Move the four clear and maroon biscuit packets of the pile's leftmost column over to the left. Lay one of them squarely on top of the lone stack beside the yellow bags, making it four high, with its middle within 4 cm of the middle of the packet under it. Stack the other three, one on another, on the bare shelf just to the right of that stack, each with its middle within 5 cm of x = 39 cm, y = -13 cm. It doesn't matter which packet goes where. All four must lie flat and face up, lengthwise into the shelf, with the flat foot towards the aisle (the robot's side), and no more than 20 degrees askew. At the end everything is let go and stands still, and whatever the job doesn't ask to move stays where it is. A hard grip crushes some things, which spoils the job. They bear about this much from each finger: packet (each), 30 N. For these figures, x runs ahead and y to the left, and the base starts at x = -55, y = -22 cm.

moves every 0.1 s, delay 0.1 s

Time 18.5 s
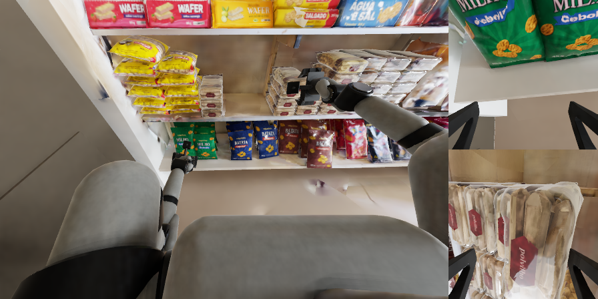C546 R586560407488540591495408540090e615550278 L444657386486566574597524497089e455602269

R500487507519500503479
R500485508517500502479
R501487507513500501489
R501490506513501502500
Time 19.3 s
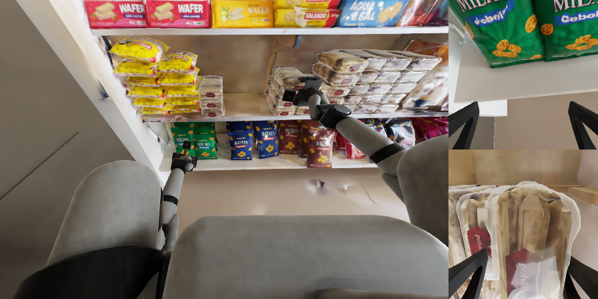C546 R585559411487503599500400503068e611563279 L444657386486566574597524497089e455602269

R503488501
R503487501
R502487501
R502487501
R502490501
R502492500
R501493500
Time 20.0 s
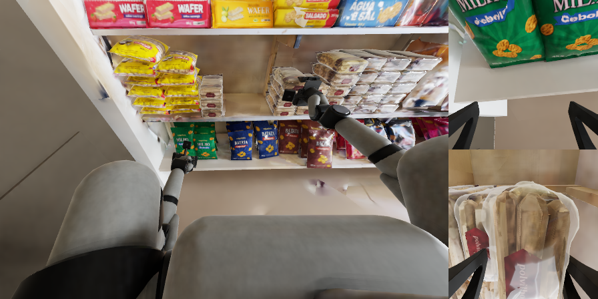C546 R585558412487502599500400502068e611563279 L444657386486566574597524497089e455602269

R500495500
R500496500
R500497500
R500498500
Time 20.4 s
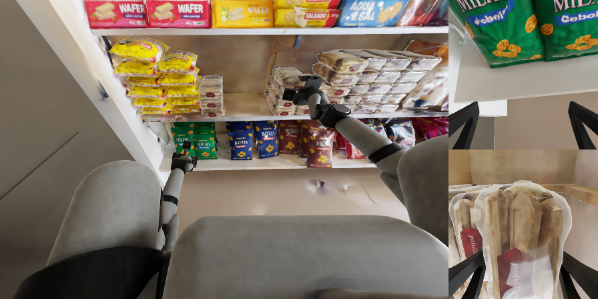C546 R585557412487501599500400501068e611563279 L444657386486566574597524497089e455602269

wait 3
R500498500501500500495
R500498500501500500495
R499499500500500500490
R500499500500500500490
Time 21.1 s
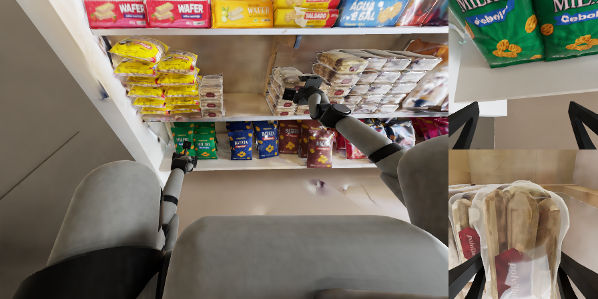C546 R586557412488501599500400501061e611563279 L444657386486566574597524497089e455602269

R499499500500500500490
R499499500500500500490
R499499500500500500490
R500499499500500500490
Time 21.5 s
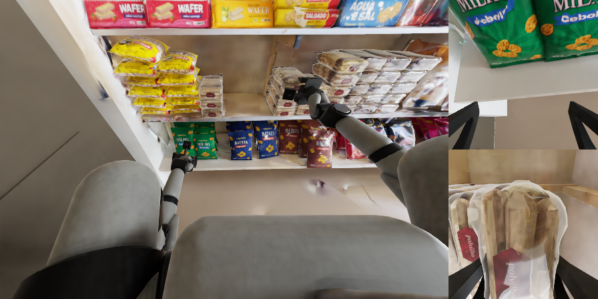C546 R586556412488501599500400501051e611563279 L444657386486566574597524497089e455602269

R499492499500500500495
R497485500500500500495
R485478500500500500495
R473471500501500501505
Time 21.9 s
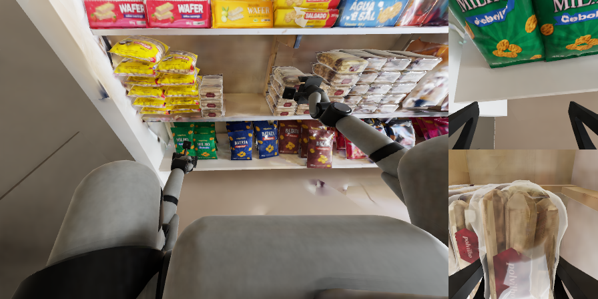C546 R585555412489501599500400501050e611563280 L444657386486566574597524497089e455602269

R462477499
R459488499
R460497499
R473496500
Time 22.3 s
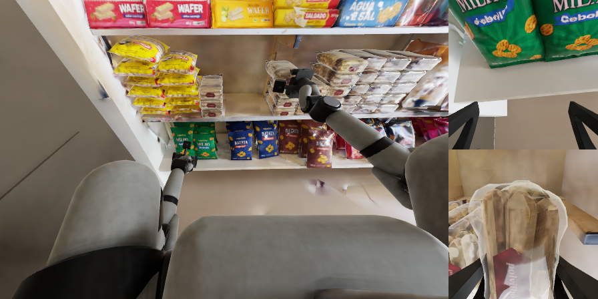C546 R572550411489501599500400501050e608562283 L444657386486566574597524497089e455602269

R472491500
R469491500
R459493499
R468494499
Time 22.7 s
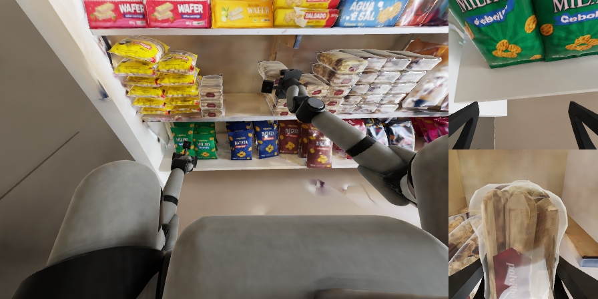C546 R561550411489501599500400501050e604564287 L444657386486566574597524497089e455602269

R472492500
R470491500
R460493499
R469495499
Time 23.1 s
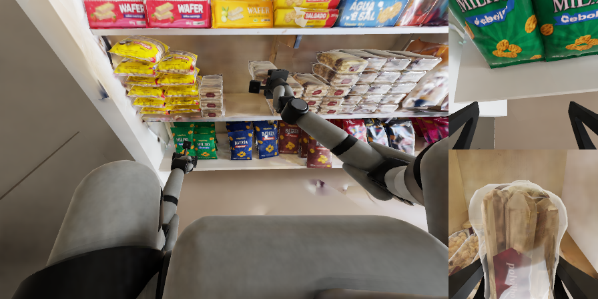C546 R548549411489501599500400501050e598565291 L444657386486566574597524497089e455602269

R474494501
R472494501
R461496500
R468495499
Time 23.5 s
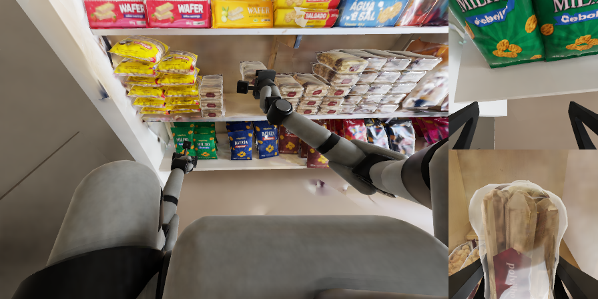C546 R536550411489501599500400501050e592566296 L444657386486566574597524497089e455602269

R472492500
R471493501
R460496500
R467495498
